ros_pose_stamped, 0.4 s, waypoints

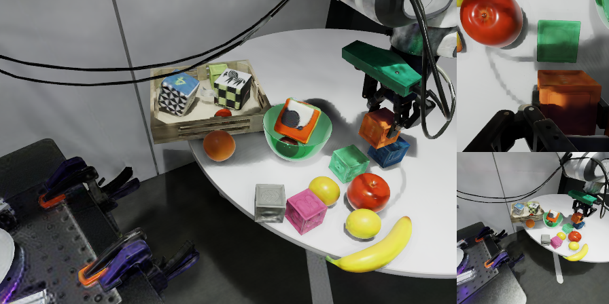R 709 -230 118, -1 0 -100, 29 96 0, 50. Camera 163 -394 519, 46 54 -70, 76 -65 -1
pose: {position: {x: 0.7095, y: -0.2296, z: 0.1185}, orientation: {x: -0.144, y: -0.990, z: 0.000, w: 0.003}}
gripper: {position: 0.0505}

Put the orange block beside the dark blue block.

pose: {position: {x: 0.7116, y: -0.2309, z: 0.1094}, orientation: {x: -0.146, y: -0.989, z: 0.001, w: 0.002}}
gripper: {position: 0.0118}
